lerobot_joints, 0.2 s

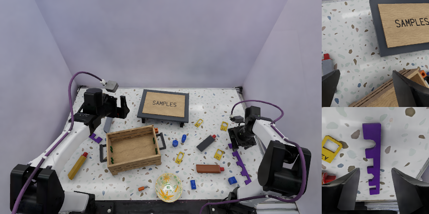R joints -16 91 58 -46 0 -25, 267 -398 65, 19 -6 -98, 14 -99 9, 54. L joints -10 80 61 -11 11 -2, 406 200 214, 80 -34 -50, -31 -94 13, 86. Camera -110 21 871, 62 -2 -78, -2 -100 2
{"right_j1.pos": -16.3, "right_j2.pos": 90.5, "right_j3.pos": 58.5, "right_j4.pos": -45.9, "right_j5.pos": 0.3, "right_j6.pos": -25.3, "right_grip.pos": 63, "left_j1.pos": -9.9, "left_j2.pos": 80.3, "left_j3.pos": 61.3, "left_j4.pos": -11.3, "left_j5.pos": 11.5, "left_j6.pos": -2.1, "left_grip.pos": 100}

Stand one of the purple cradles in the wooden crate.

{"right_j1.pos": -16.2, "right_j2.pos": 91.4, "right_j3.pos": 58.5, "right_j4.pos": -46.0, "right_j5.pos": 0.6, "right_j6.pos": -25.5, "right_grip.pos": 63, "left_j1.pos": -9.9, "left_j2.pos": 80.3, "left_j3.pos": 61.3, "left_j4.pos": -11.3, "left_j5.pos": 11.5, "left_j6.pos": -2.1, "left_grip.pos": 100}
